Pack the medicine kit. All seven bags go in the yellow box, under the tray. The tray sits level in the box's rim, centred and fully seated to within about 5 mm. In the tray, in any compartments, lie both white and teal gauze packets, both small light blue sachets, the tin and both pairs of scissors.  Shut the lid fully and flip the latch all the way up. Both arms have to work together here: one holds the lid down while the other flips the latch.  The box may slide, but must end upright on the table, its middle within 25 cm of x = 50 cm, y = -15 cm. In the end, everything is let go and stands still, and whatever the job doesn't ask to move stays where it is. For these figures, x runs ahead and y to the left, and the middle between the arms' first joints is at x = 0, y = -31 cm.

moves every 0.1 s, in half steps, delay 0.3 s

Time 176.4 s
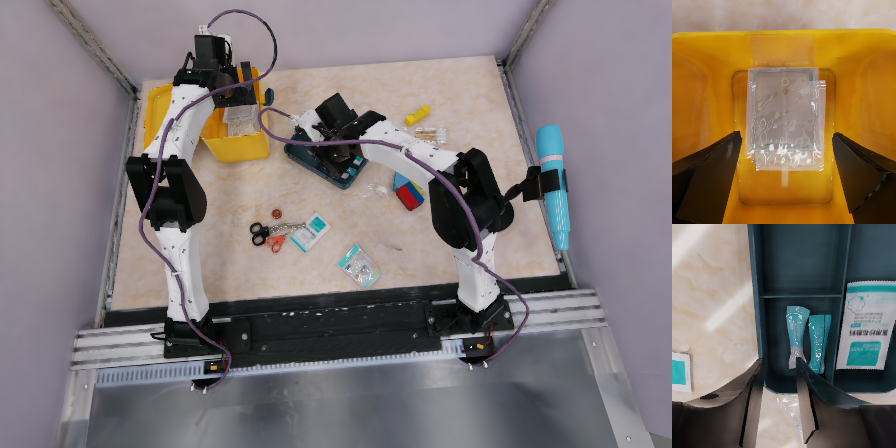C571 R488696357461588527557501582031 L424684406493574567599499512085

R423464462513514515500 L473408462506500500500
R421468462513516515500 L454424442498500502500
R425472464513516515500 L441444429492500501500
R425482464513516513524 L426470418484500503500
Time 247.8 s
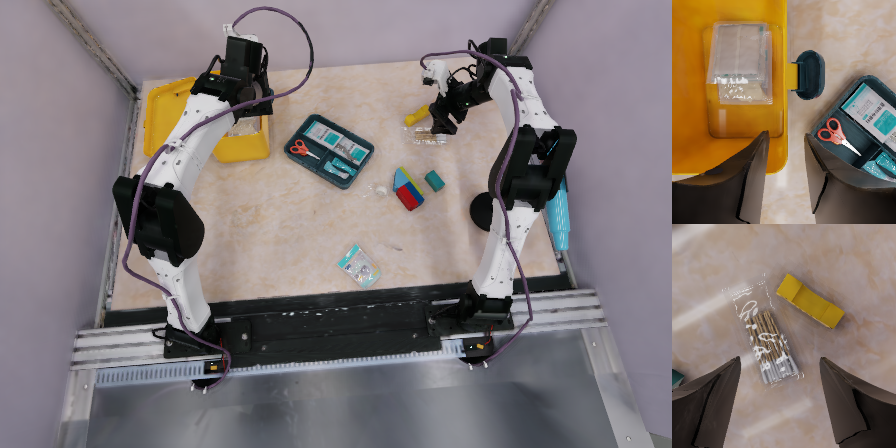C571 R559692393443577528539495592076 L445669386491573568599501513033

R493538483488498505500
R493534483490498505500
R495524486492498503500
R497510490
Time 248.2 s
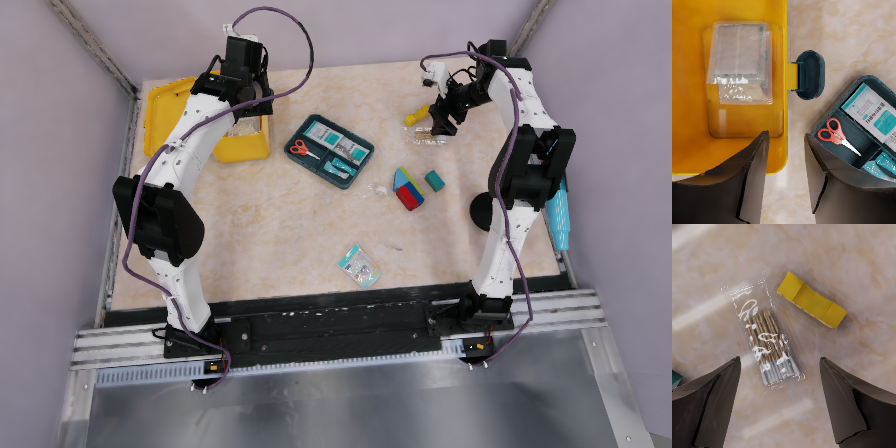C571 R559694392443577527539496592076 L445669386491573568599501513033

hold
R500496498
hold
hold
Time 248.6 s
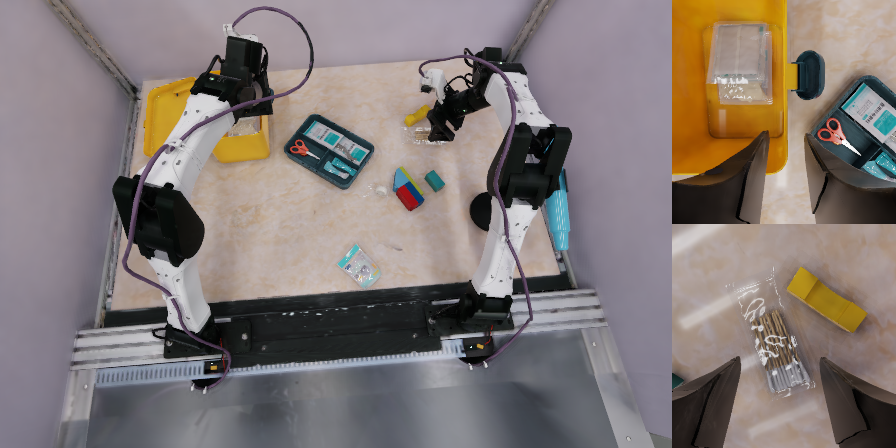C571 R558698391441577524538501592076 L445669386491573568599500513033

hold
hold
hold
hold
hold
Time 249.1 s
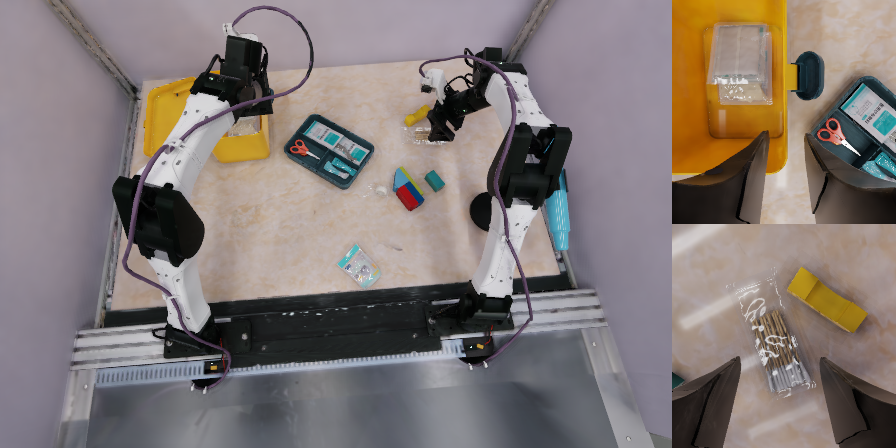C571 R558698390441577523538501592076 L445669386491573568599500513033

hold
hold
R500496502
R500496502
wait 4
R498506502500492500496 L500520500
R498514500500484500500 L500540498
R498514502500484500500 L500540498
R496528500498478502500 L500548498
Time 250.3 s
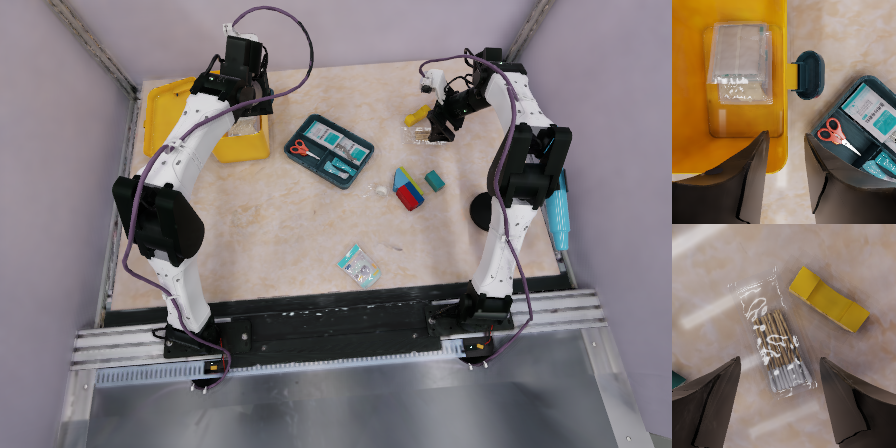C571 R558698390441577523538502593076 L445669386491573568599500513033

R496536494496476502500 L502536502
R496532496498478502500 L502530506506500498500
R497532490496486502500 L502530504
R497528492496492502500 L502522504506500498500
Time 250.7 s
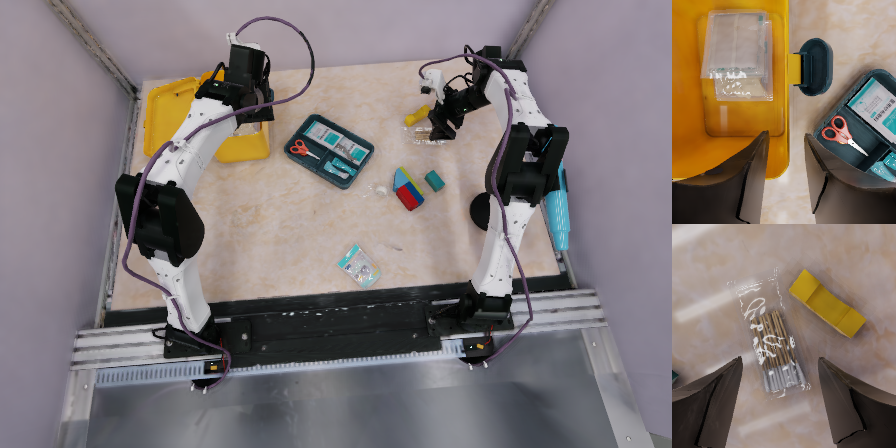C571 R558698391440578520531499595073 L445675385491574566599501512033

R498526496 L502522504506500498500
R498530496 L500524502
R498536496 L500516502
R498542494 L500510502
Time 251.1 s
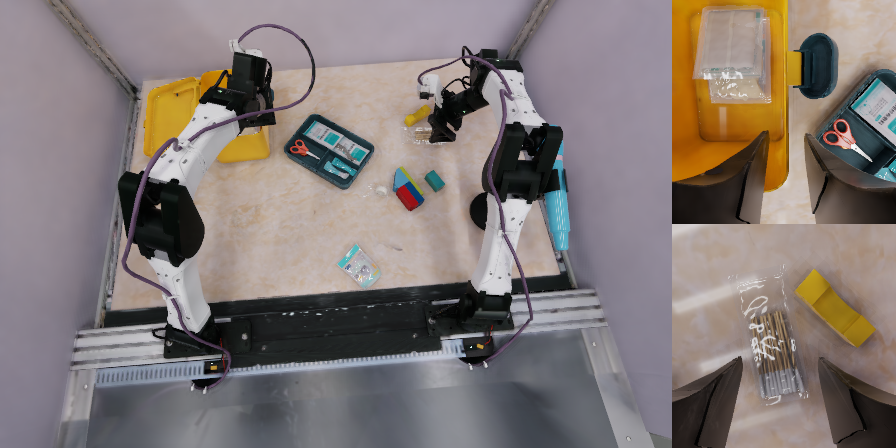C571 R558701391439578516524499597073 L445679386491574567599501512033

R496544494 L500506502
R498540496 L500508500
R498534498 L500508498
R498528498 L500508498
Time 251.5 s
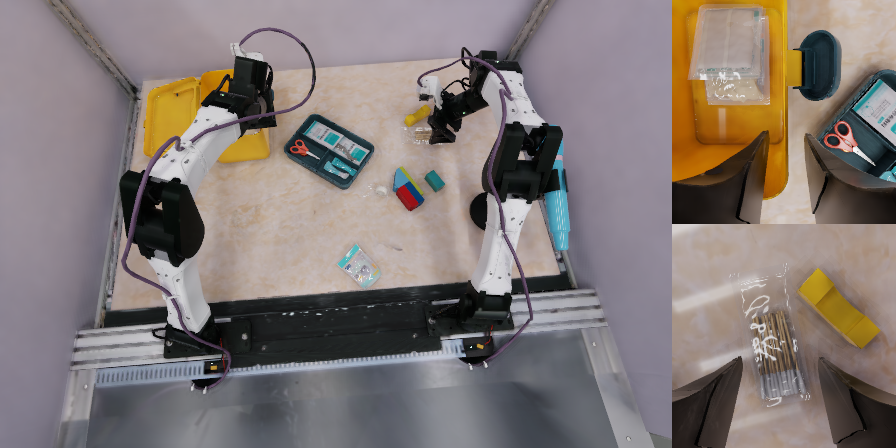C571 R558702390439578515523500597073 L445680386491573567599501512033

R498526498 L500506498
R498526498
R498526498 L500492502
R498524496 L500490500
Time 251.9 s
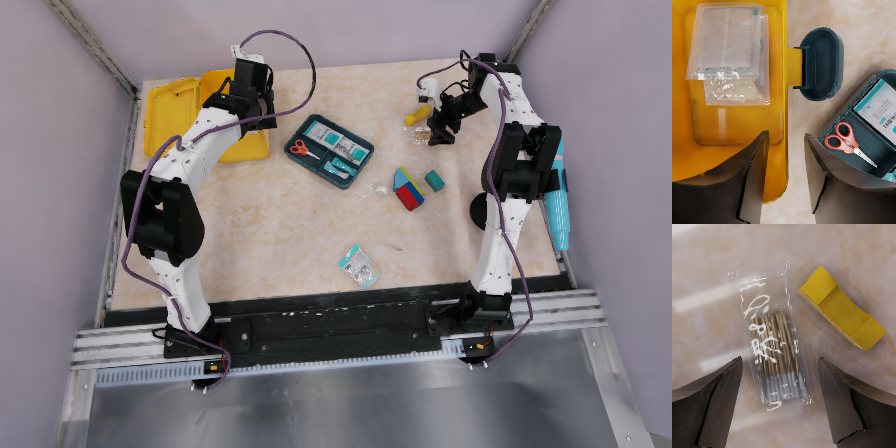C571 R558704390439578515523500597073 L445682386491573567599501512033

R498516496 L500492498
R500506500 L500492498
R500506500 L500494500
R500504498
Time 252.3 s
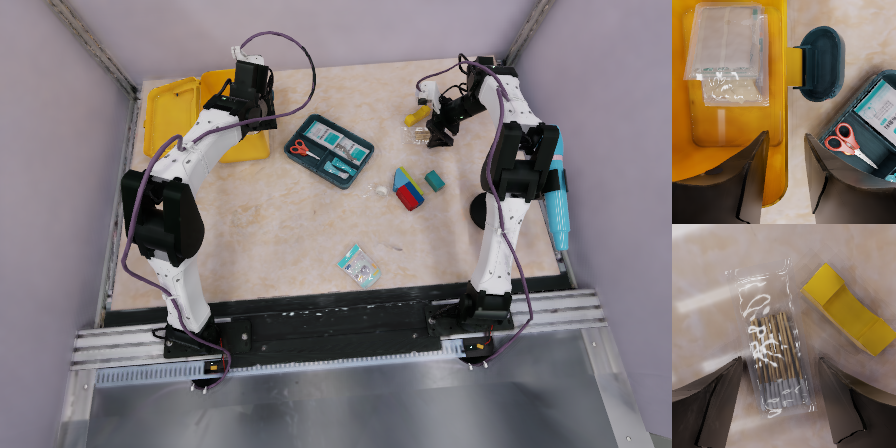C571 R558706390438577514523501597073 L445682386491573568599501512033

R500506498
R500504498
R500504498
R500504498
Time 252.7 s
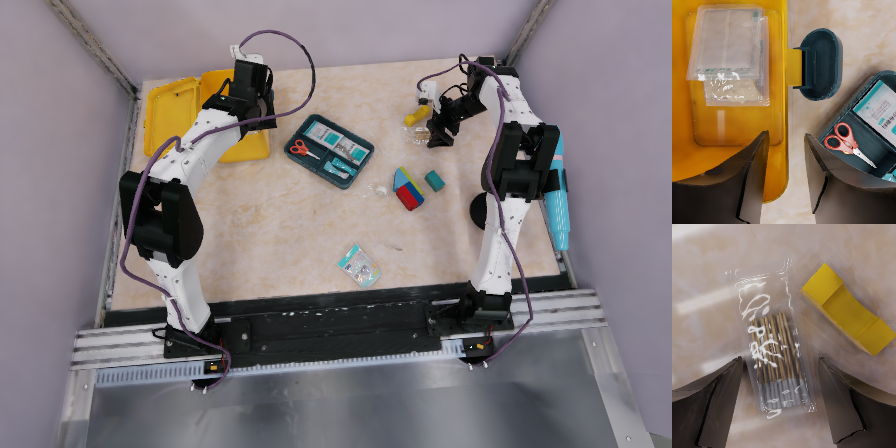C571 R558706390438577514523501597073 L445681386491572568599500512033

R500504498
R500504498
R500504498
R500504498
R500504498
R500504498
R500504498
R500504498500500500460 L500502500500500502468
R500504498500500500460 L500502500500500502468
R500502496498500500460 L500502500500500500480
R500504494496500498461
R500504494496500498461
R502502496498500498461
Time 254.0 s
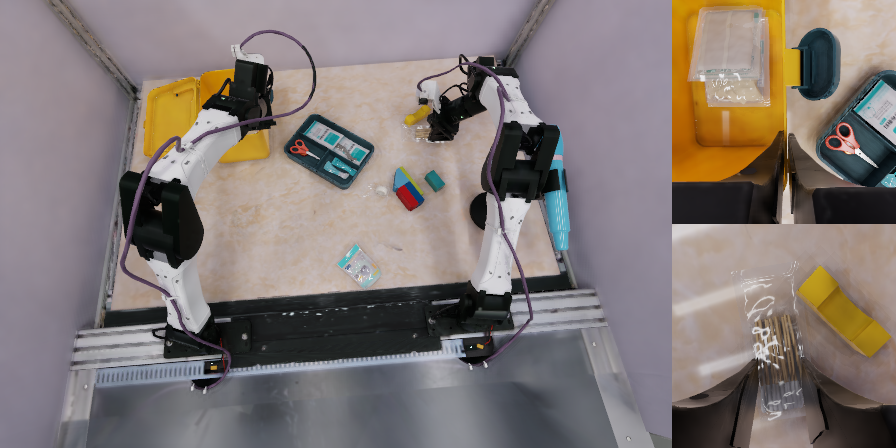C571 R558706391437576515523499597040 L445681386490572569599502512003

R502502496
R502504496
R502504494
R502504494
R502504494
R501504492
R501504492
R501504492
R503504492
R503504492
R503504492
R503504492 L499496484
R501504492 L494492469498496498498
R501504492 L492488449
R501504492 L487488433
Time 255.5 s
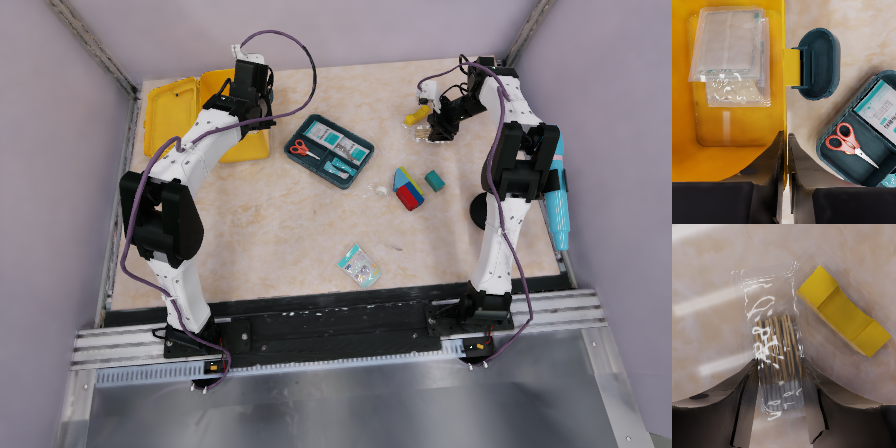C571 R558706391437576515523500597040 L445681386490572569599502512003

R503504492 L486494417496496504499
R503504492 L489498409498496506499
R503504492 L493502405497496508499
R503504492 L493504407497496510499
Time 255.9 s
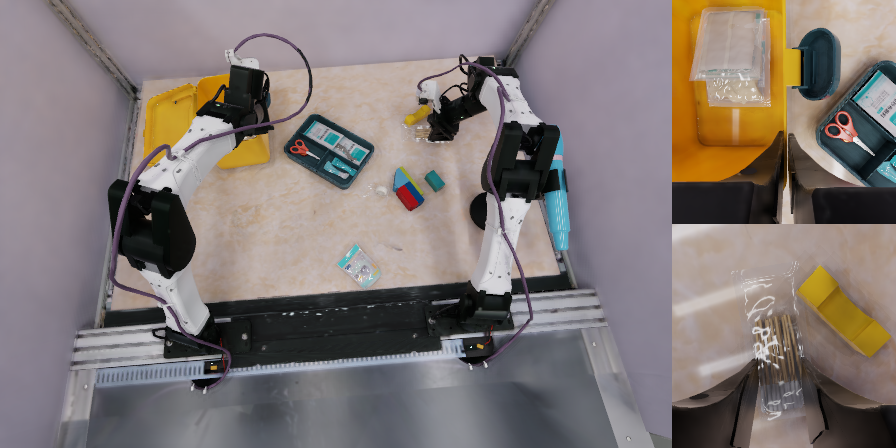C571 R558706391437576515523500597040 L444679380492572569599498514003

R501504492 L495504411497496512499
R501504492 L497506411497494512499
R503504492 L501506412499494512499
R503504492 L503506410497492514499
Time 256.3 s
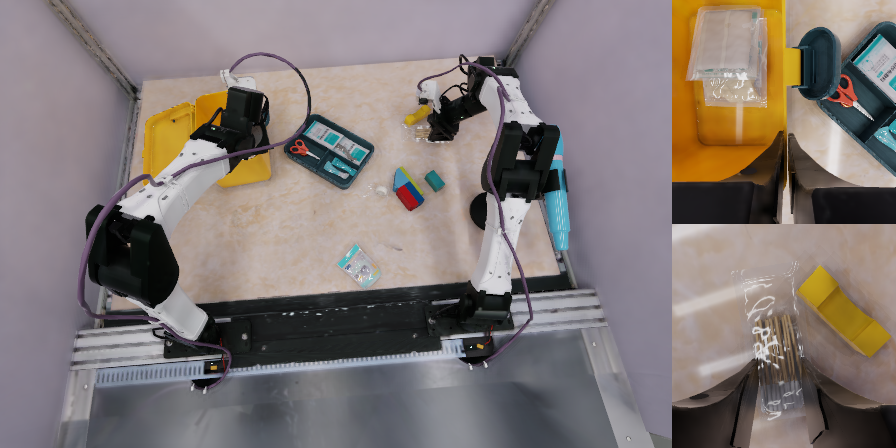C571 R558706391437576515523500597040 L445678366492572569599496516003

R503504492 L507506412497492514499
R501504492 L511506415497492514499
R503504492 L513508415497492514499
R503504492 L515508415497492516499
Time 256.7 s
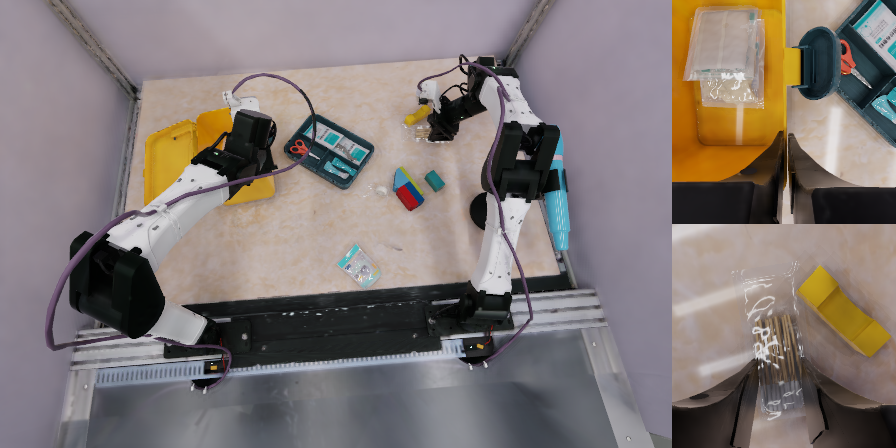C571 R558706391437576515523500597040 L449678353492572569598495517003

R503504492 L518508417495492516499
R501504492 L520508419495490516499
R501504492 L524508424497490516499
R503504492 L522508429497492516499
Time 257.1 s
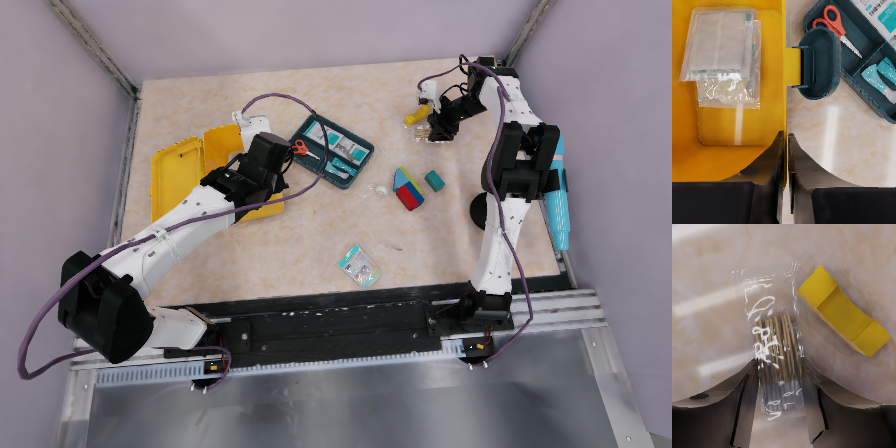C571 R558706391437576515523500597040 L455678341491572569598494519003

R503504492 L508506446497492516499
R503504492 L503506456497492516499
R503504492 L501506466497492514499
R503504492 L504506468497494514499
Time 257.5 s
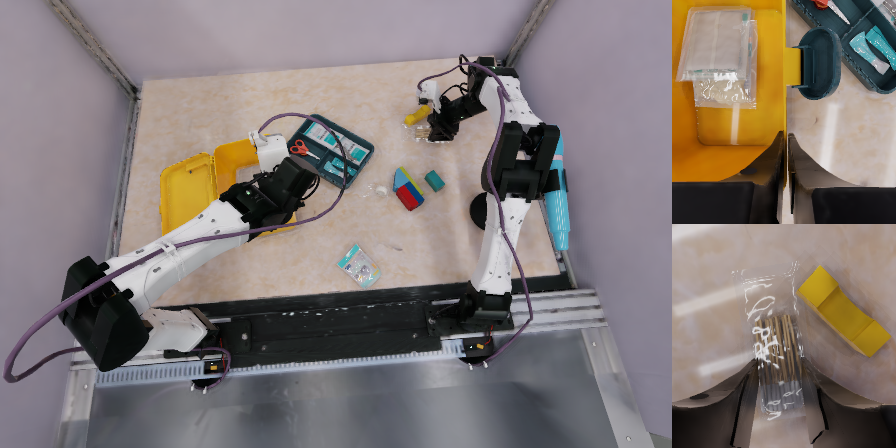C571 R558706391437576515523500597040 L464678331489572569598495521003

R503504492 L506506472497496514499
R503504492 L506508480497498514499
R501504492 L505510484497498514499
R501504492 L505512488497498514499
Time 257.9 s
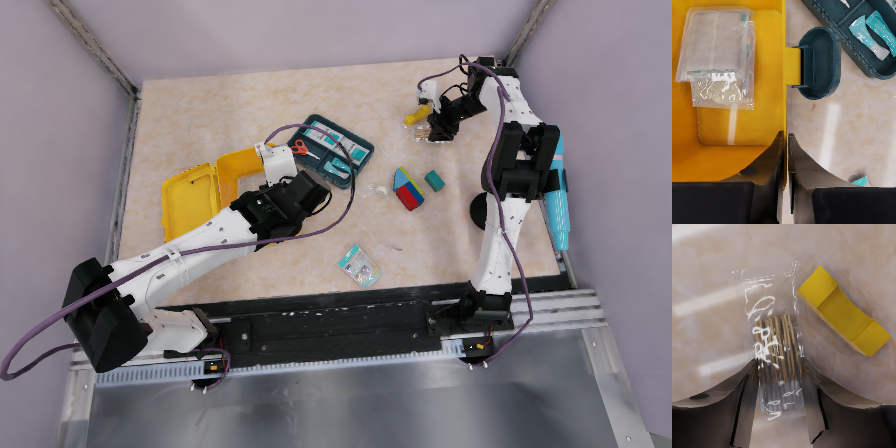C571 R558706391437576515523500597040 L466679325486572568597496524003

R501504492 L507512489497500512499
R503504492 L507514487497500512499
R503504492 L505512488497500510499
R503504492 L503512492497500510499
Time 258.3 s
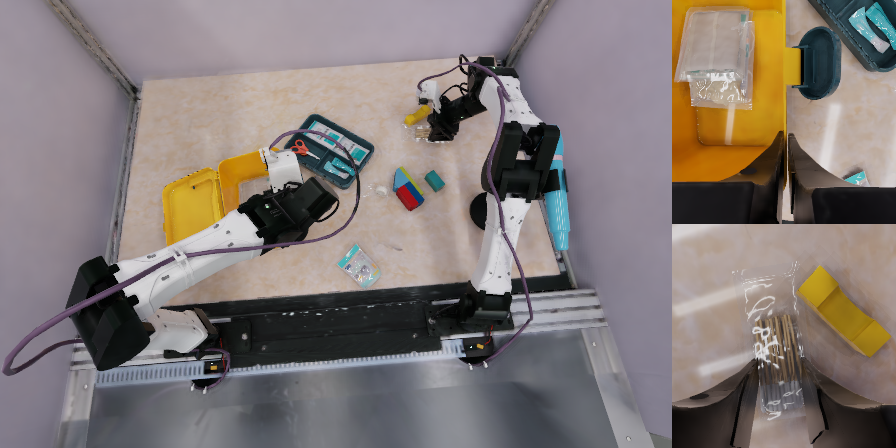C571 R558706391437576515523500597040 L468679323485572568597497525003

R503504492 L500510496497500510499
R503504492 L500510498497500510499
R503504492 L500510498497500510499
R503504492 L500510498497500510499
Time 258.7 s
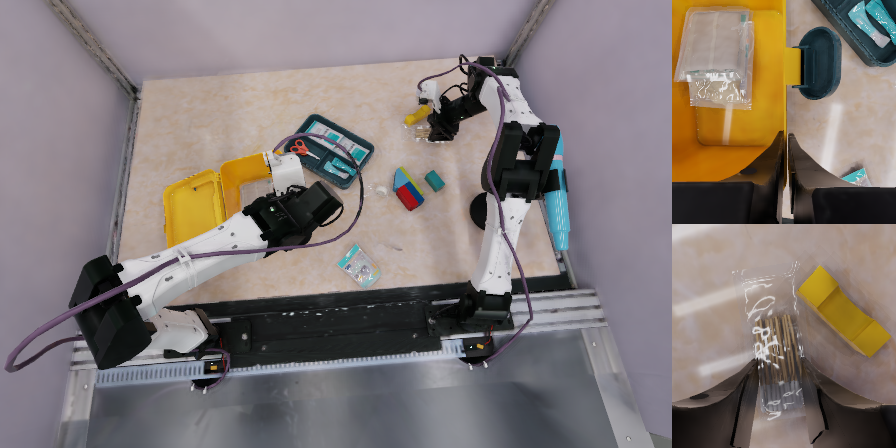C571 R558706391437576515523500597040 L469679322484572568597498525003

R503504492 L498508498497500508499
R501504492 L496506498500500506499
R501504492 L494504498
R503504492 L494504498
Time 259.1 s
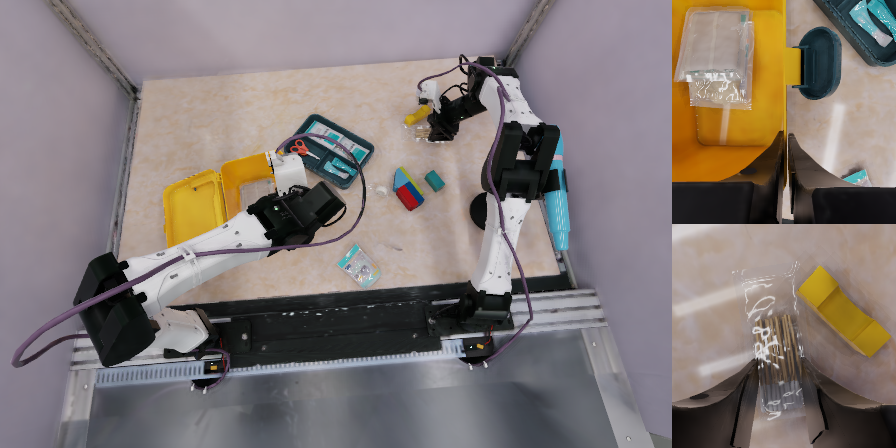C571 R558706391437576515523500597040 L469680322483572568597500525003

R503504492 L494504500
R503504492 L494504500
R503504492 L494502500
R503504492 L494502500500500504526
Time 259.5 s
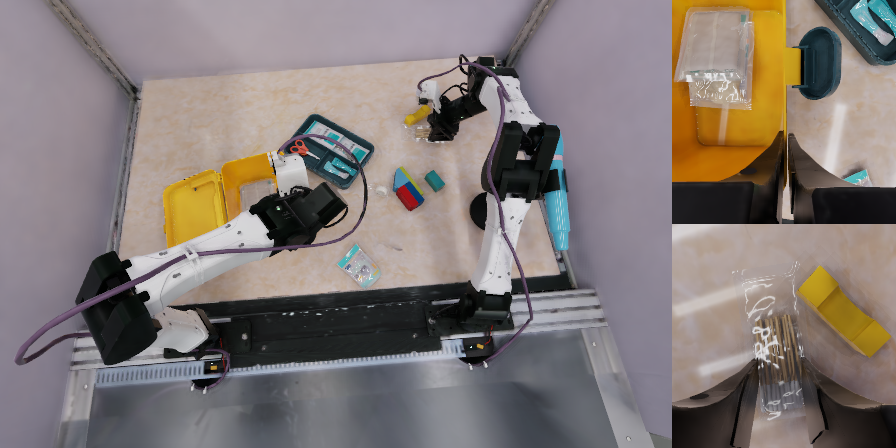C571 R558706391437576515523500597040 L470680322482572568597500525003

R503504492 L494502500500500504526
R501504492 L494502500500502504522
R503504492 L492498499500504506500
R503504492 L494496500500506506500
R503504492 L494496500500504506500
R501504492 L494496500500504506500
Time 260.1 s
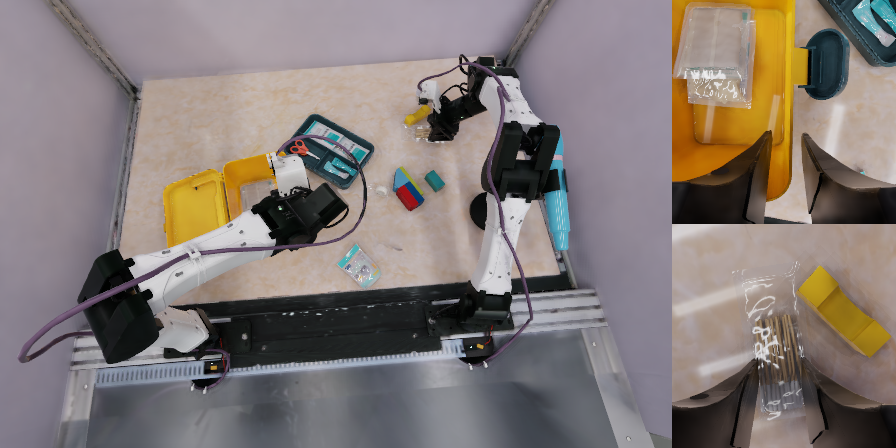C571 R558706391437576515523500597040 L470681322481572567596499527027

R501470492 L494456500
R502436494496502498490 L496416502
R502406496496506498490 L484404495
R502380500500510500490 L473408486504500496500
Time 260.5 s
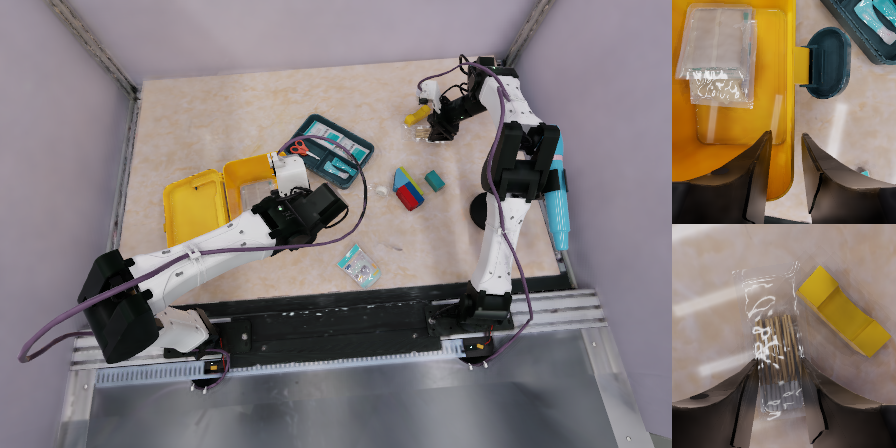C571 R558706391437576515523500597040 L469681321481572567597502526027

R500370502500514500490 L450432470
R495368492500518502490 L437452463
R487356491502522502490 L429468458
R481356484502522502490 L425484456
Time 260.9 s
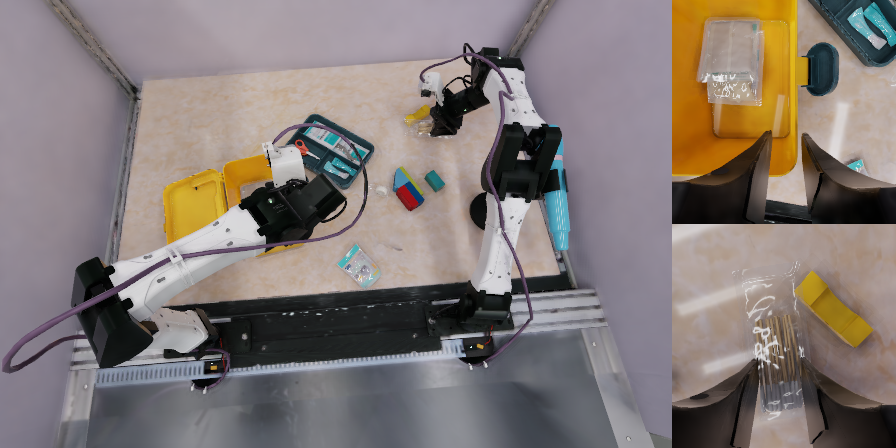C571 R558699391438577515524501597040 L467671320481572567597502525027

R460356479506524502490 L421494454
R438356475510524503490 L423496458
R420368466512524503490 L423498458
R412386471516524503490 L423498460500498498500
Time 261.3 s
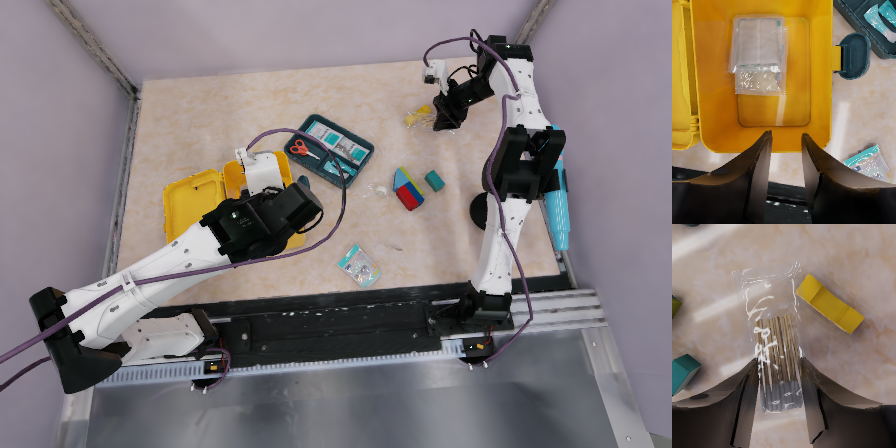C571 R558690390438577516533507594040 L458665313482572568597501524027

R414408477516526503490 L425498460
R417422484516528503490 L425500460
R419426488518530503490 L427500462498500494540
R417424489520530504490 L426504466499500490540
